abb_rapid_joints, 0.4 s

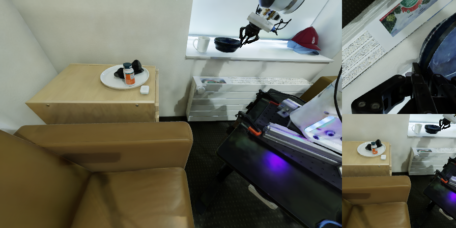R joints -69 24 28 -129 1 165 31, 477 -379 104, 31 -3 -95, 93 21 30, 11. Camera 157 572 353, 47 -50 -72, -69 -73 5
MoveAbsJ [-68.7,23.7,27.6,-128.7,0.9,165.2,31.0], vmax, fine, tool0;
g_MoveTo 10.9;

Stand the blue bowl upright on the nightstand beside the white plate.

MoveAbsJ [-74.6,16.1,37.9,-137.8,7.1,168.2,24.9], vmax, fine, tool0;
g_MoveTo 0.0;
